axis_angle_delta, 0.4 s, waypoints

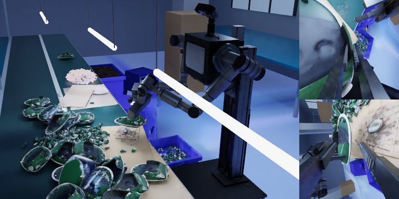R 408 -169 126, 52 78 -34, -19 -28 -94, 44. L 401 -80 124, -12 -66 -74, -79 -39 48, 8. Camera 947 1614 874, -32 -88 -34, -94 34 0

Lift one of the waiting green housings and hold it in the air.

right position: 1.1 0.5 -0.4; rotation: 0.25 -0.25 0.94 4.2; gripper: 4.2
left position: 0.0 0.0 0.1; rotation: -0.28 -0.26 -0.92 0.2; gripper: 0.0
